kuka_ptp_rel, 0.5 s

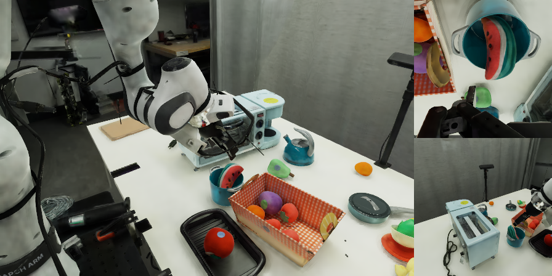R joints 17 19 -1 -147 6 193 4, 533 134 182, 44 9 -89, -11 99 5, 88. Camera 114 -457 637, 46 75 -49, 84 -54 -4

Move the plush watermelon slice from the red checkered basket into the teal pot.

PTP_REL {A1 1.52, A2 -0.08, A3 -1.18, A4 0.08, A5 0.97, A6 -0.46, A7 -0.61}
